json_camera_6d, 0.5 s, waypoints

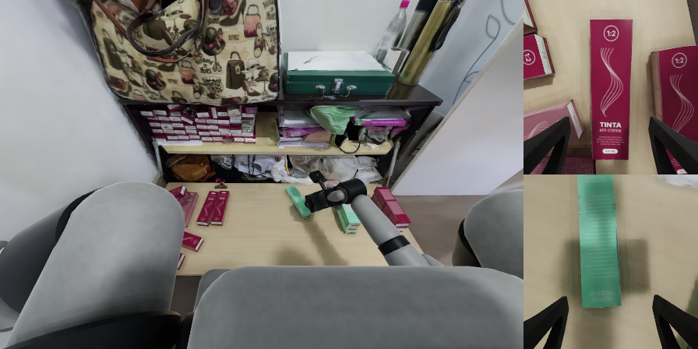R 216 114 753, -20 28 94, 93 -25 27, 69. L -335 192 672, 29 74 60, -32 67 -67, 65. Base. Camera 718, 0 -70 -72
{"right": {"position": [0.216, 0.114, 0.753], "rotation": [-0.313, -0.926, 0.210, 0.929, -0.253, 0.269], "gripper": 0.069}, "left": {"position": [-0.335, 0.192, 0.672], "rotation": [0.902, -0.006, -0.431, -0.316, 0.670, -0.672], "gripper": 0.065}, "base": [0.000, 0.000, 0.000]}

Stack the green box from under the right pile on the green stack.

{"right": {"position": [0.206, 0.116, 0.761], "rotation": [-0.343, -0.918, 0.200, 0.914, -0.276, 0.298], "gripper": 0.070}, "left": {"position": [-0.335, 0.192, 0.672], "rotation": [0.902, -0.006, -0.431, -0.316, 0.670, -0.672], "gripper": 0.067}, "base": [0.000, 0.000, 0.000]}
